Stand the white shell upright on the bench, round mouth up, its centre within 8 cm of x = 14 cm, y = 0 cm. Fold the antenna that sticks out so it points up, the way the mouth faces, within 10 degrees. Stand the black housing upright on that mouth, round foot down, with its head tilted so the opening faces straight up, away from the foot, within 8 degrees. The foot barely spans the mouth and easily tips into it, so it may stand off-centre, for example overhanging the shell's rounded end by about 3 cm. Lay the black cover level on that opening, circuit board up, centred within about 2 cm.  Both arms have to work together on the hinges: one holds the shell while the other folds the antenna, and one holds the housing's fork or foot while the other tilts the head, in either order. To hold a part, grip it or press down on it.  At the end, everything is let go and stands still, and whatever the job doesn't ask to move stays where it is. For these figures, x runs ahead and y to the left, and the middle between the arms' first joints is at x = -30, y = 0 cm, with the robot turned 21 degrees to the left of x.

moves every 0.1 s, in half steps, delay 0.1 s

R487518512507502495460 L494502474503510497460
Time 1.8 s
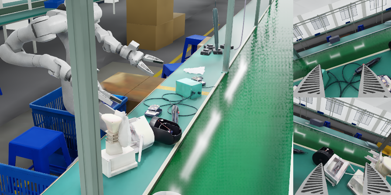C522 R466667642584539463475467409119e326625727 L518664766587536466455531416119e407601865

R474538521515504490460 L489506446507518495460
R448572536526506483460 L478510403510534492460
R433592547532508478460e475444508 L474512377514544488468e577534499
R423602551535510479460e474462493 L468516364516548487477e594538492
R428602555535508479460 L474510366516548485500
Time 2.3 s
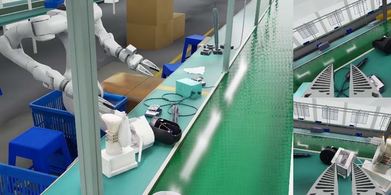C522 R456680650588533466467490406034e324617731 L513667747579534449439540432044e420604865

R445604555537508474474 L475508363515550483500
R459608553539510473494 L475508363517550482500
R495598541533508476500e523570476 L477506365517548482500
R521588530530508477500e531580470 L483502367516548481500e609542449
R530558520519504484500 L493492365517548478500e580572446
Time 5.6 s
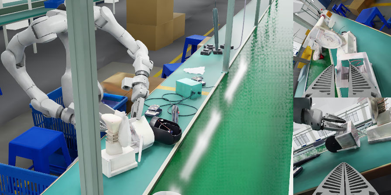C522 R450713664592521468462536415000e329631724 L487686631490554417451571551042e493633789

L505502470
L508496482
L506494489
L506492493
L508492493
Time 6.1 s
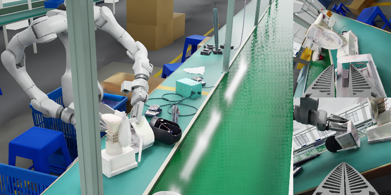C522 R450713664592521468462536415000e329631724 L487688627490554416451571551042e492634784

L508492493
L508492493
L505494496
L501496497
L502498499
hold
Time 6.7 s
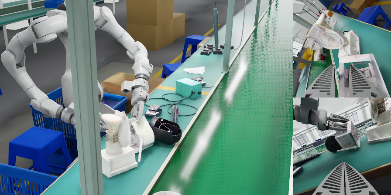C522 R450713664592521468462536415000e329631724 L488687626491553416452572550042e492634784

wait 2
L500500500500498500460
L500500500500498500460
L501504502502500499478
L501504502502500499486
L500504500503500501486
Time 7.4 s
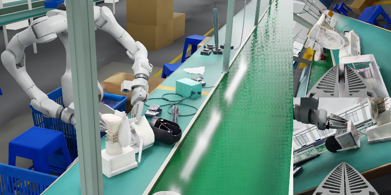C522 R450713664592521468462536415000e329631724 L488687626492553415452572550015e492634784

L501504502501500502486
hold
L499504503
L484488513501502497490
L466472522500506494490
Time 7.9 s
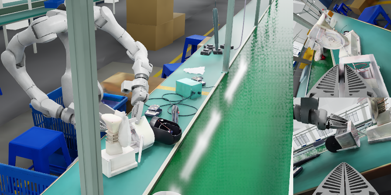C522 R450713664592521468462536415000e329631724 L488687626492553415452572550015e492634784

L449444549495518483490
L442426571491528473490
L447418582488536466490
L458418582487538462490
L471436577487538462490
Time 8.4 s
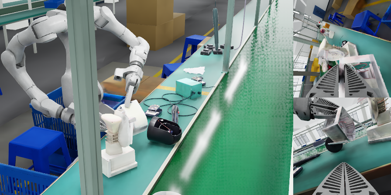C522 R450713664592521468462536415000e329631724 L477671637486548413473583550015e495629797

L478450567486538460490
L490468554484538461490
L495486545482538462490
L502508536482538462490e505480513
L502522532484538461490
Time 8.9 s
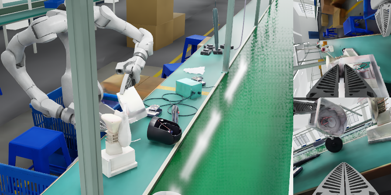C522 R450713664592521468462536415000e329631724 L471662653471543414523590537015e498617811

L503526529485538463490
L502526527485538463490
L502526525486538465490
L500524526484540466490
L502522525483540464490
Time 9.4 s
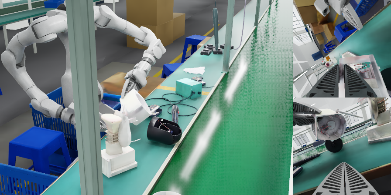C522 R450713664592521468462536415000e329631724 L473670661458544421561578511015e500614809

L502524525484538466490
L499524524484538466490
L501522523483536464490
L506516519483536464490
L506516519483538464490
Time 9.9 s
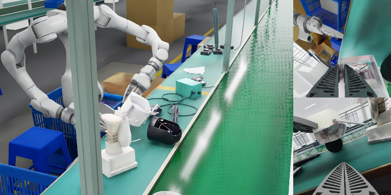C522 R450713664592521468462536415000e329631724 L473679668448550431581553477015e502611805

L509516518480538463490
L507516517480538463490e505490491
L506518519481538464490
L502520521481538464490
L503518518483534468490
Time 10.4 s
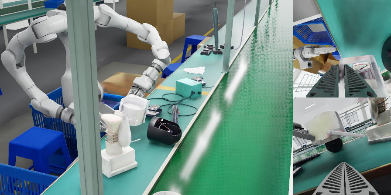C522 R450713664592521468462536415000e329631724 L475687675444559442580520443015e504608803

L504514516486530471490e508474493
L505508511490520480490e510470492
L510496503490512487490
L511494495494506491490
L505496496
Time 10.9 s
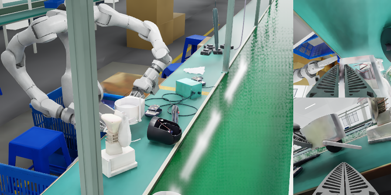C522 R450713664592521468462536415000e329631724 L475691679445564447569501428015e505604802

L500494496
L499496498
L499496498
L499496498
L499496498
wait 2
